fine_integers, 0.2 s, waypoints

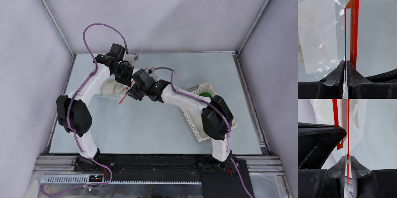R 322 135 175, 53 51 -68, -34 -60 -72, 9. L 371 134 180, 33 -37 -87, -48 -86 18, 3. Camera -171 9 958, 50 3 -86, 1 -100 -3
32215,13498,17530,-22640,7078,-5053,909,37143,13373,17985,27100,-6345,6008,293

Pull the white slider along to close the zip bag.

32045,13423,17281,-22724,7024,-4871,0,37299,13408,19297,26979,-6362,6255,1650
